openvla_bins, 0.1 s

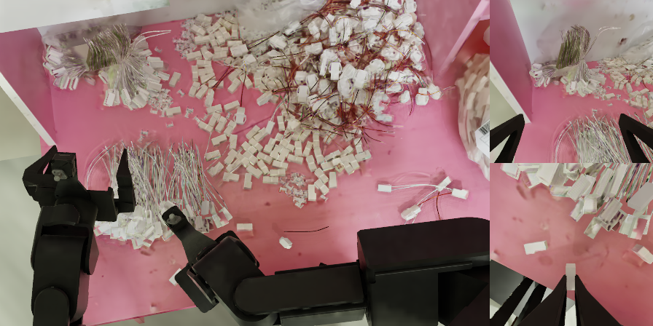R -50 161 1020, -14 17 97, 76 -62 22, 8. L -223 -10 992, 5 -78 63, 100 5 -2, 99. Camera 1053, 0 -33 -95

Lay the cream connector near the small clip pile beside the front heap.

127 129 129 128 129 128 9 128 128 128 128 128 128 252
